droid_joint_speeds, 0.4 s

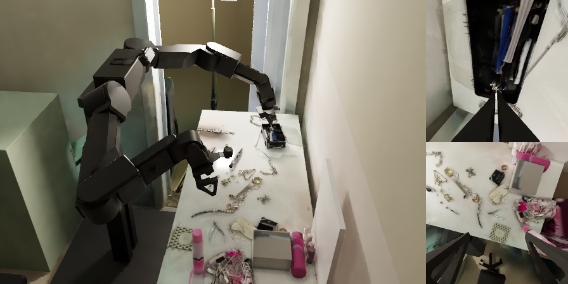R joints -32 69 29 -125 -70 -28 87, 358 -338 237, 32 9 -94, 25 -97 0, 99. L joints 74 -36 -94 47 41 -50 -39, 583 332 63, 22 3 -98, -95 -24 -22, 3. Camera 455 -1309 1062, -8 82 -56, 100 9 0

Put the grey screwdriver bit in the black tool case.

[0.00, 0.00, 0.00, 0.00, 0.00, 0.00, 0.00, 0.01, 0.05, 0.09, -0.08, -0.14, -0.24, -0.11, 0.27, 0.99]
